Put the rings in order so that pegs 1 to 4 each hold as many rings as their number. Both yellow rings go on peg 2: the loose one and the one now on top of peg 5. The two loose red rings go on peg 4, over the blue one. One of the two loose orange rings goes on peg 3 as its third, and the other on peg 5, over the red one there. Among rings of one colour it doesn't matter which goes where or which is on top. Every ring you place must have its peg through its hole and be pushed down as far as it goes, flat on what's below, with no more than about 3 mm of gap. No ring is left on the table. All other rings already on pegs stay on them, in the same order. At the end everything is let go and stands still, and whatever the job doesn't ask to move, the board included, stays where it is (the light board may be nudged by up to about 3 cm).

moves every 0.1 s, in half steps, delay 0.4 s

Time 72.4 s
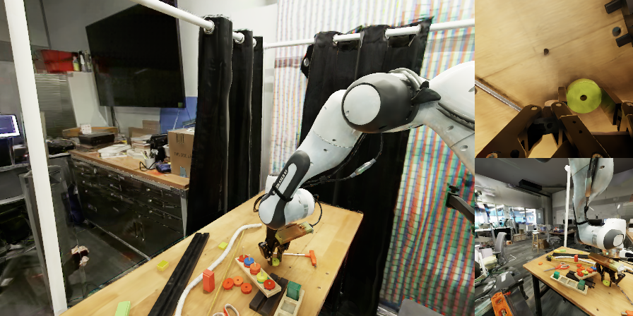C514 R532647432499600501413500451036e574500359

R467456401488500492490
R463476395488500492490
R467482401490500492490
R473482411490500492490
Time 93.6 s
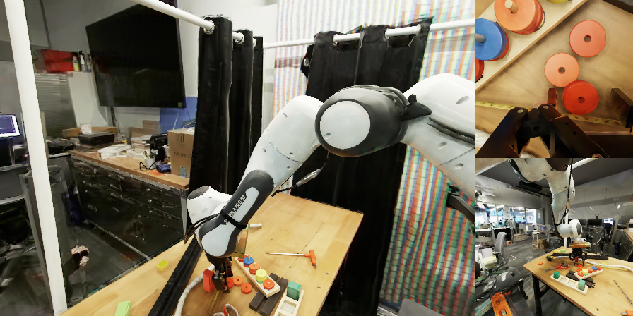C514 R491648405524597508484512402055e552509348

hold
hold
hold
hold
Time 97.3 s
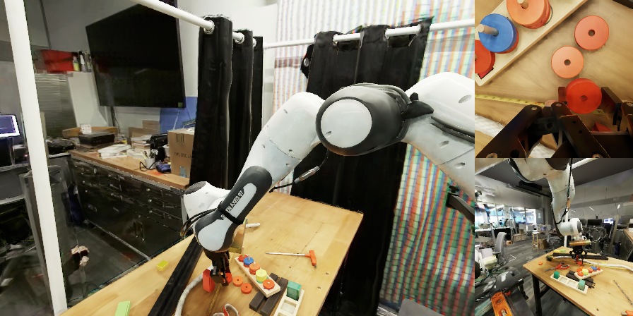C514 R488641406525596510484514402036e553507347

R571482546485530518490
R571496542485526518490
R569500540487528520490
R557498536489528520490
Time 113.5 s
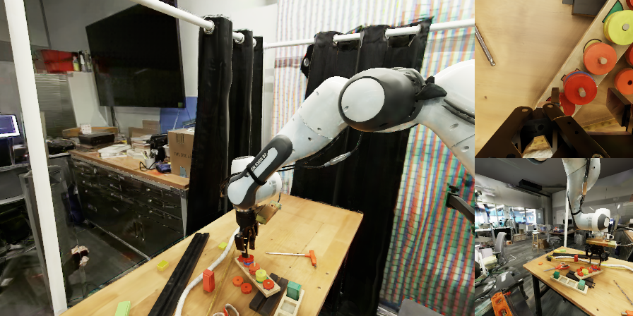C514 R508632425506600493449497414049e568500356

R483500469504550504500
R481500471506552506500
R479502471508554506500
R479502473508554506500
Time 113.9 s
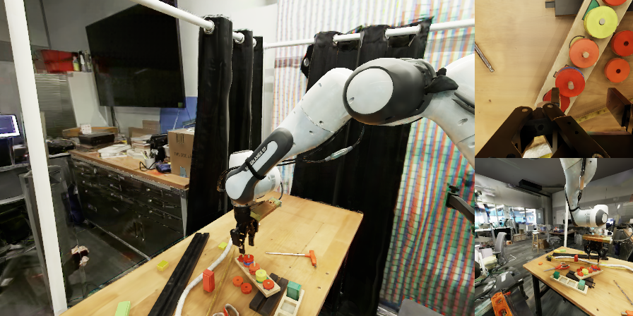C514 R506629422506600493434499425049e568497353

R479500473508554506500
R479500473508552506500
R479500473508552506500
R481502473508554506500
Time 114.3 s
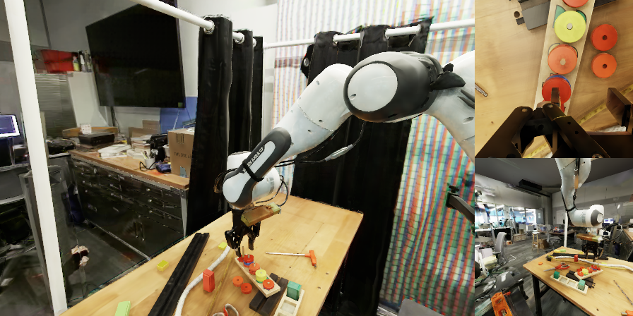C514 R504629418505600494417501445049e566495350

R483506475508554506500
R485510480508554506500
R485512482508552506500
R487522484506538506500
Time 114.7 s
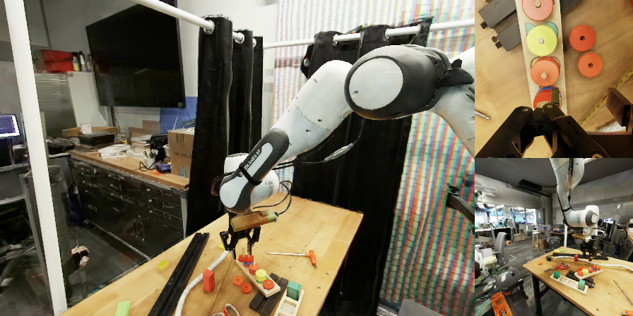C514 R501629413504600496405503468049e564494346

R486530486504524506500
R488540492504514506500
R490548500502508506500
R492552506502506506500
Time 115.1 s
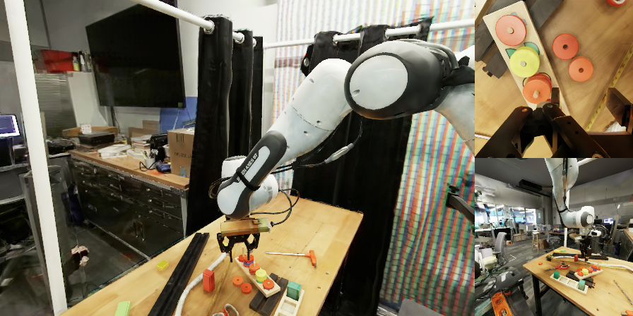C514 R499630410503600499400503493049e561493343

R490554508502504506500
R488546510502502506500
R488540510502502506500
R486536512502502506500
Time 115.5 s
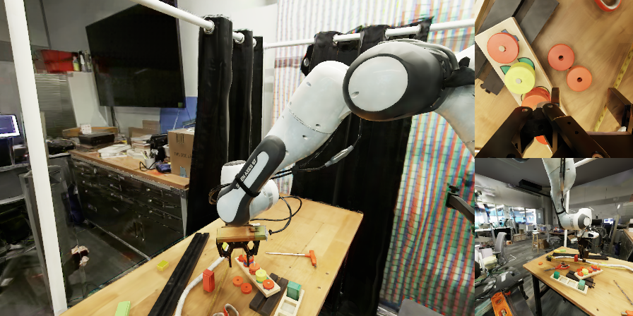C514 R499634407503600499400503498049e560494342

R484536511502502506500
R484536511502502506500
R484538513502502506500
R482534513502502506500
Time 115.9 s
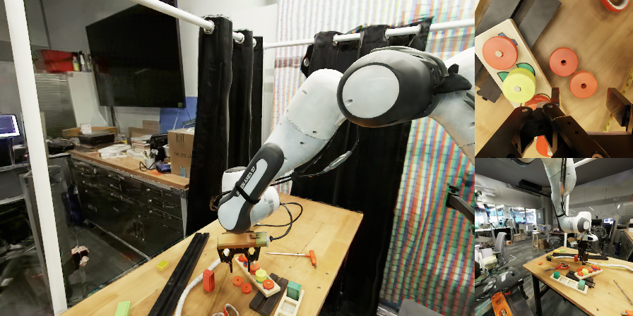C514 R500638407503600499400503498049e559496343

R482528513502502506500
R482524513502502506500
R480520513502502506500
R480518513502502506500
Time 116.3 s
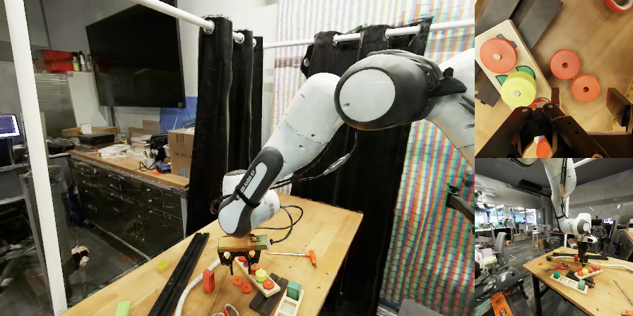C514 R500640407503600499400503498049e558497344

R480518513502502506500
R484518511
R490516508
R494510506
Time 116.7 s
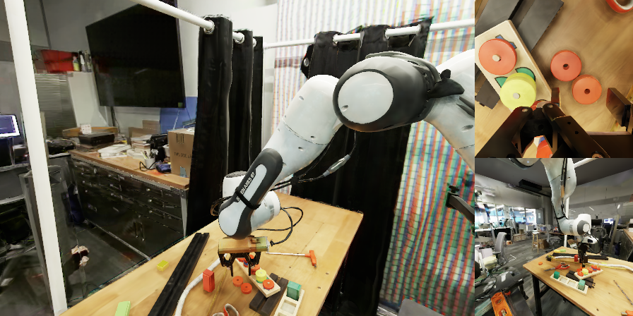C514 R500641407503600499400503499049e558498344

R496502502
hold
R500494498
R502494498
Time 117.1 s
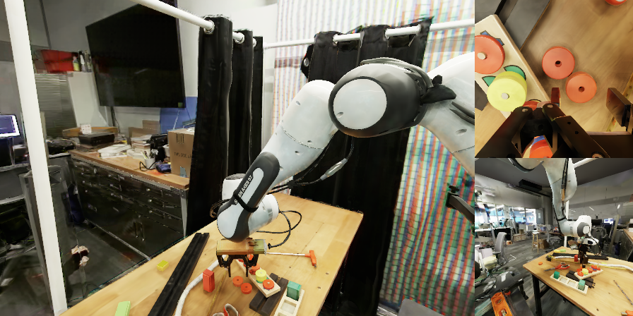C514 R498644408501600500400501500049e557500345

R504496496
R504496496
R504496496
R504496496
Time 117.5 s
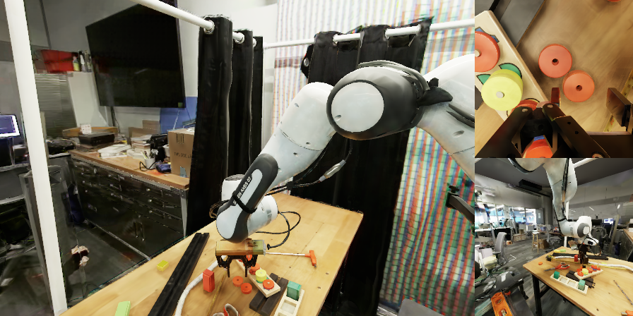C514 R497644409501600500400501499049e556500345

R504496496
R504496496
R504496496
R504496496
R504496496
R504496496
R504496496
R502498498
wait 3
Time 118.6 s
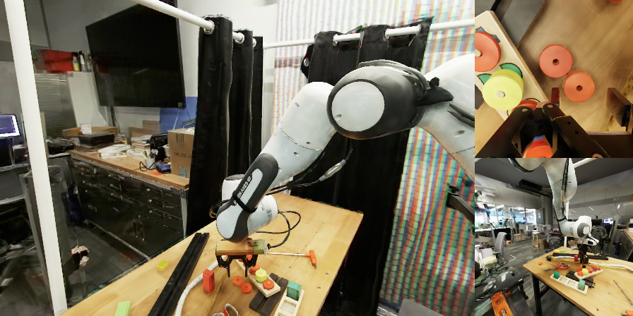C514 R498643409501600500400501499049e556500345

hold
R498506502
R498510502
R498516504
R498520504
R498526504
R496530504
R496534506
R494536508
R492532510
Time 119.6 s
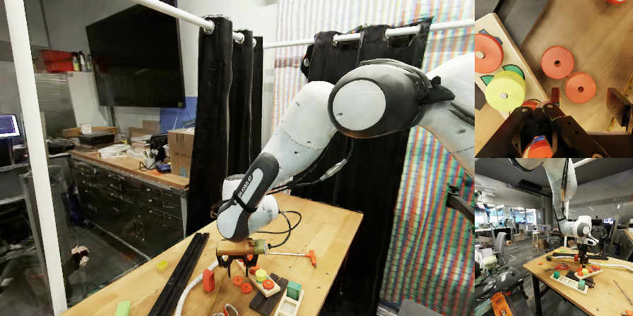C514 R498644408501600500400501499049e556500345

R490530512
R488526514
R488524514
R486522514
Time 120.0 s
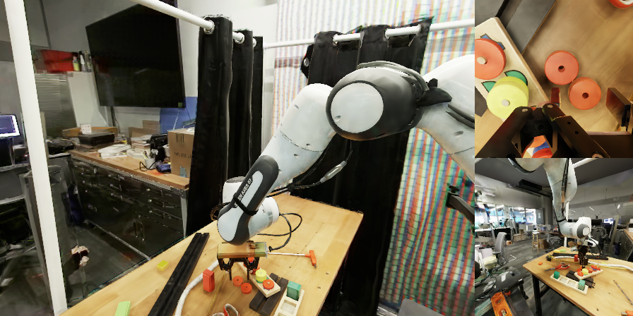C514 R499646407502600499400502499049e556501346

R486520514
R486520514
R486520516
R488518514
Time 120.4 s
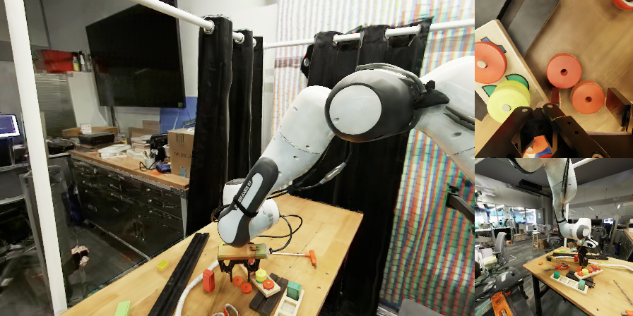C514 R500647407502600499400502499049e556501346

R490514512
R494508508
R496504502
hold
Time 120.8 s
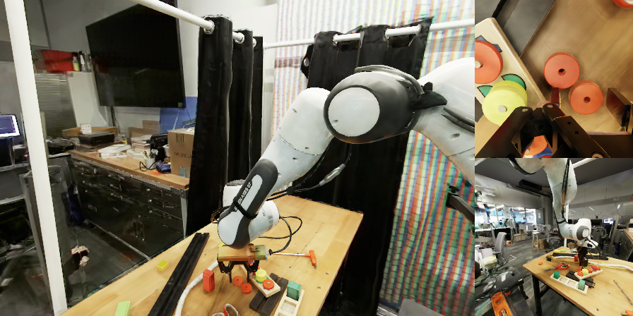C514 R499648408501600499400501499049e555503346

R500496498
R502494498
R502496498
R502496498
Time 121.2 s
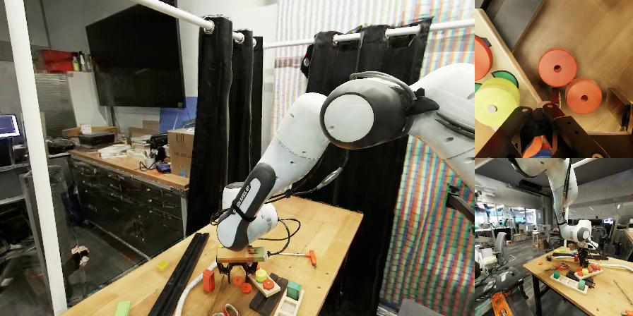C514 R498650409501600500400501499049e555504347

R502496498
R502496498
R502496498
R502496498
R502496498
R502496498
R502496498
R502496498
R504496498
R504496498
R504498498
R504498496
R504500496
R504500498500500500460
R504500498500500500460
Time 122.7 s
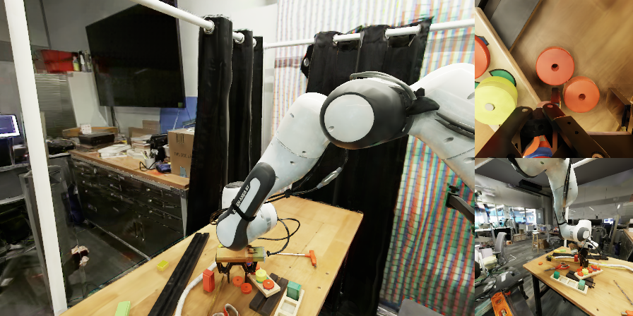C514 R497649409501600500400501499049e555504347

R502500500500500500460
R500500500500500500462
R500500502500500500464
R500500502500500500464
R500500502500500500464
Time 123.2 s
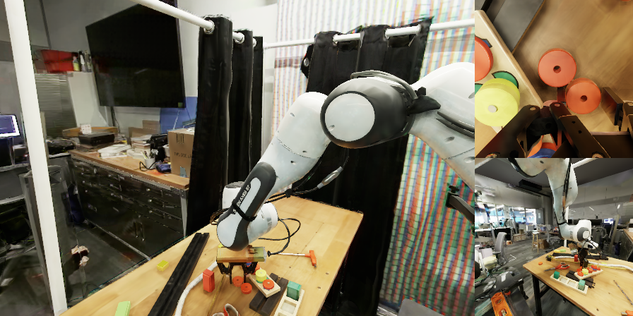C514 R498649409501600500400501499036e555504347

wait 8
R502486498
R502472496
R504448496
R506428492
R512404494
R518386499
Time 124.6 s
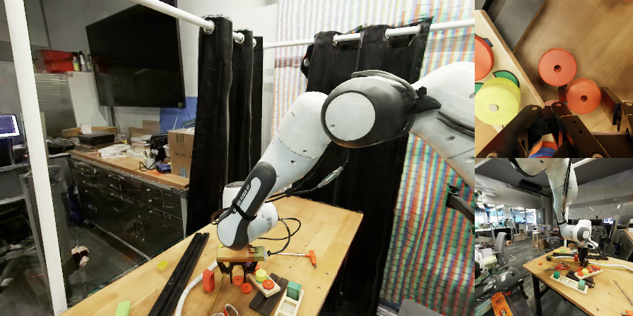C514 R497648409500600500400500499036e555503347

R546408509492500494490
R566436516488500494490
R575468520486500494490
R569498520486500494490
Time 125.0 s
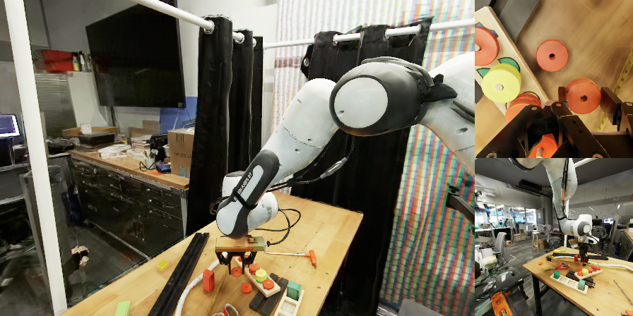C514 R497637410499600501400499499036e559497345

R556516514488500494490
R540522505490500496490
R526522503492500496490
R514526498494500498490
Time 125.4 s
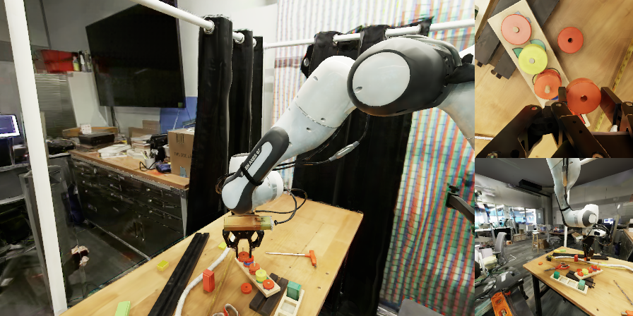C514 R506628415501600496400501500036e564492344

R508530498
R504534498
R502534498
R498532500
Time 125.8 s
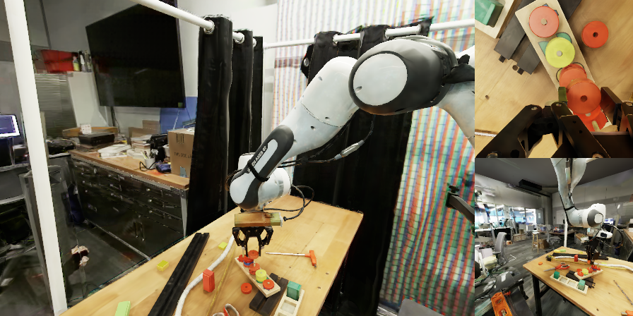C514 R512629416502600493400502499036e566492346

R496528502
R494526504
R492522506
R492520508
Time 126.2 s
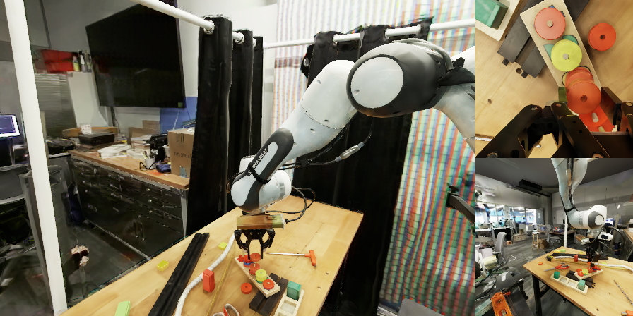C514 R513632415503600491400503499036e566493347

R492518508
R492518508
R492516508
R492512508
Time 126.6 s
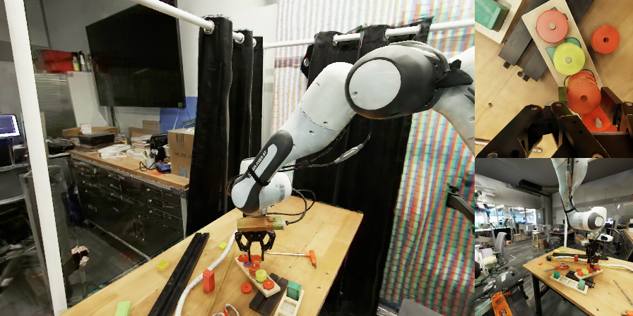C514 R514633415504600491400504499036e565493347

R492506506
R494502504
hold
hold
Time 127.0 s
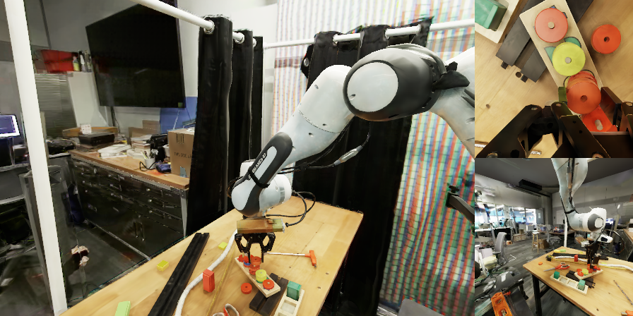C514 R513635415503600491400503499036e565494348

hold
hold
R502498498
R502498498
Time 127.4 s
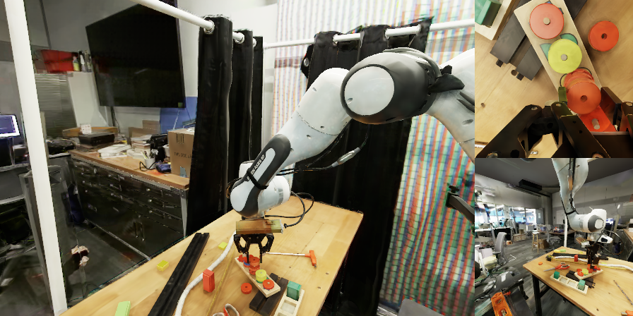C514 R512636416503600491400503499036e564495348

R502498498
R502498498
R502498498
R502498498
R502498498
R502498498
R502498498
R502498498
R502498498
R502498498
R502498498
R502500498
R502500496
R502502496
R502504496
R502504498
R502506498
R500506500
R500506500
R498508502
R498508502
R498510502
R500514500
R500518500
R500520500
R500520500
R500522500
R500522500
R500522500
R500522500
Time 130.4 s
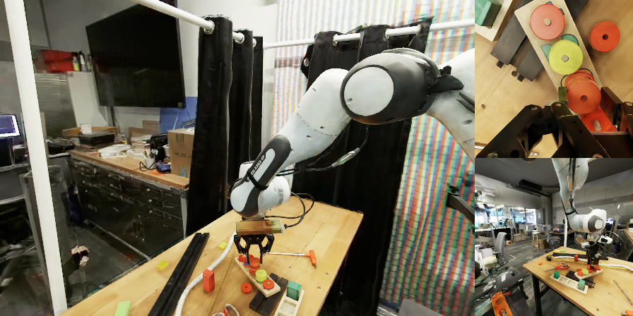C514 R512636416503600491400503499035e564496349

R500522500
R500522500
R498516500
R496504504
R494500504
R494500504
R494500504
R496500504
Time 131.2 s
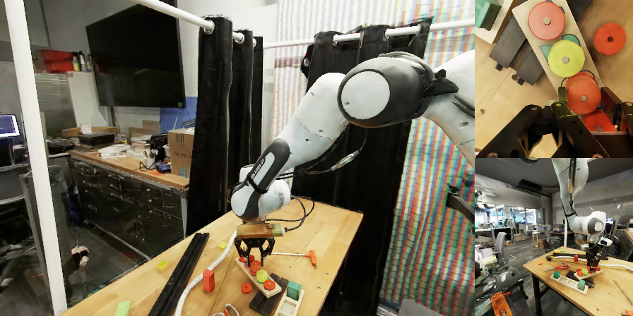C514 R513639415504600491400504499036e564497349

R496500502
R496500502
R496498502
R498498502
R498498502500500500514
R498498502500500500513
R498498502500498500513
R498496502498498500509
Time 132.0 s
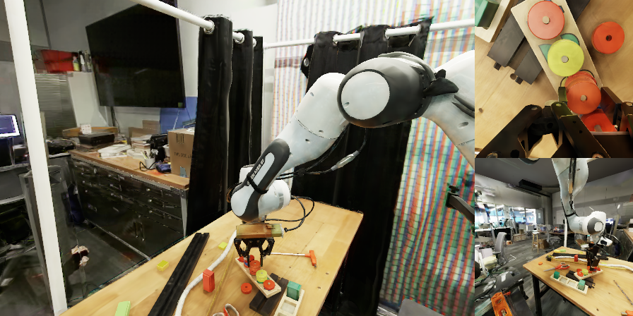C514 R513639415503600491400503500036e564497349

R500494502
R502492502
R504492500
R504494498
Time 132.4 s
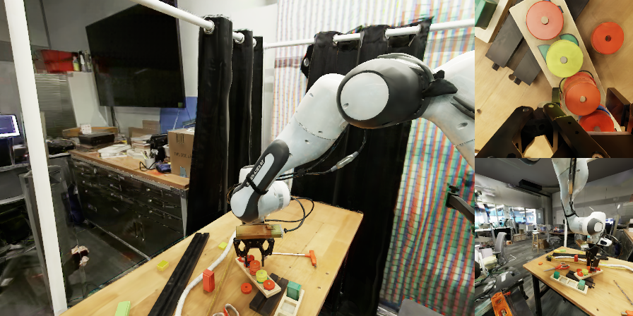C514 R512640415503600491400503499049e564497349

R504494496
R504494494
R504496494
R502496496
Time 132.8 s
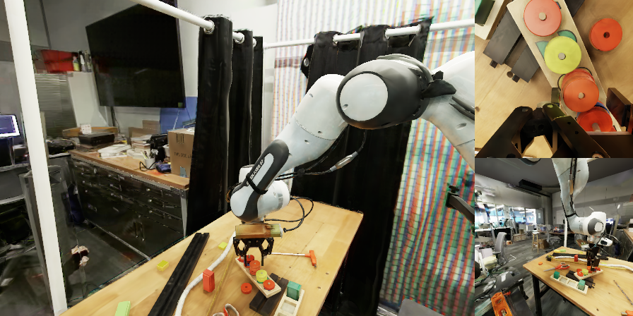C514 R512639416503600492400502500049e564497350

R502496496
R502496498
R502496498
R502496498
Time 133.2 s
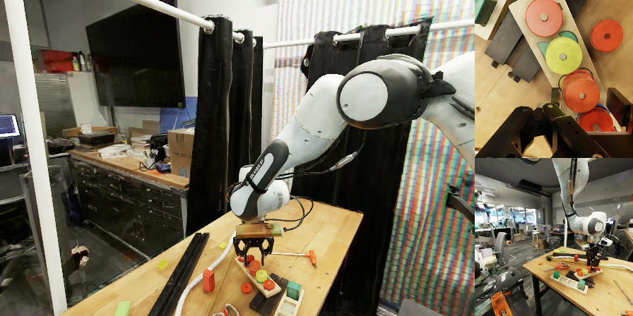C514 R512639416503600491400503499049e564497350

R500496498
R500496498
hold
hold
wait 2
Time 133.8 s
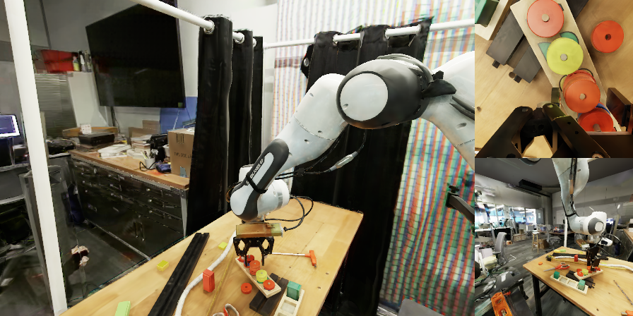C514 R512639416503599490400503499049e564497350

hold
R504484498
R504466496
R502452494
R500446490
R498456490502488500506
R496472490502476500506
